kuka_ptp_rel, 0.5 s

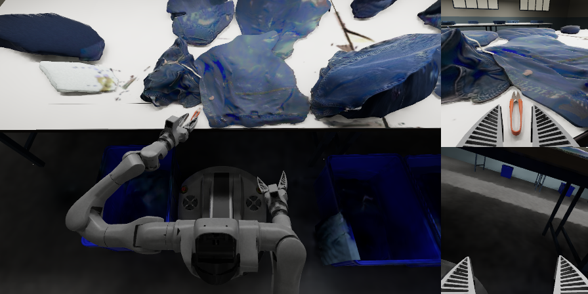R joints -156 6 5 -167 -19 -25 18, 353 -257 -163, 91 1 -41, 13 -95 27, 119. L joints 76 76 -5 -142 -103 36 34, 582 139 30, 86 -38 -35, -41 -91 0, 43. Camera -154 -37 990, 51 3 -86, 1 -100 -3

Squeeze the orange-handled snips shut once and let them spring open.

R: GRIP(119.1)
L: PTP_REL {A1 -6.36, A2 -7.48, A3 6.89, A4 2.15, A5 2.97, A6 6.85, A7 2.18}
L: GRIP(39.5)
